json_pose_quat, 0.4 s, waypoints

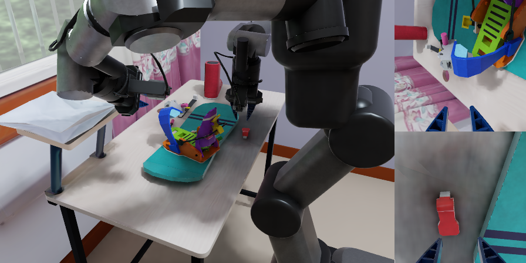R 206 -184 76, 4 -16 -99, 98 19 1, 33. L 393 137 239, -3 -81 -58, -17 58 -80, 20. Camera -64 816 601, 35 -79 -50, -91 -41 0
{"right": {"position": [0.206, -0.184, 0.076], "rotation": [0.064, 0.634, 0.769, -0.049], "gripper": 0.033}, "left": {"position": [0.393, 0.137, 0.239], "rotation": [0.054, 0.070, -0.886, 0.456], "gripper": 0.020}}

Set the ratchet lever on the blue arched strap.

{"right": {"position": [0.190, -0.189, 0.070], "rotation": [0.078, 0.620, 0.778, -0.060]}, "left": {"rotation": [0.055, 0.069, -0.886, 0.456], "gripper": 0.019}}
